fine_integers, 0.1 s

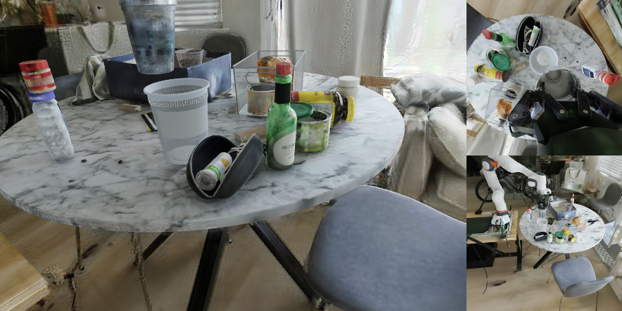R 455 -202 264, 2 1 -100, -69 72 0, 58. Camera 98 -650 262, 69 56 -46, 60 -80 -6
45459,-20182,26351,-11611,28972,111,5811

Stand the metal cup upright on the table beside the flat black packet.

43513,-13630,24599,-11488,29299,21,5894
